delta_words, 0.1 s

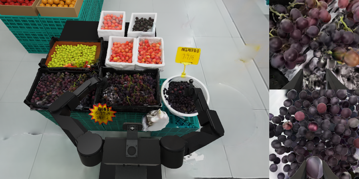R 479 1112 626, -8 89 45, 100 8 2, 19. L -199 1059 669, 43 81 40, 67 1 -74, 31. Camera 1181, 2 86 51, 100 -2 0

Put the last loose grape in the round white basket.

R right 8 down 16 near 3 tipnear 1 cw 1 tipright 2 close 3 L right 3 down 16 away 3 tipnear 1 tipleft 1 open 1
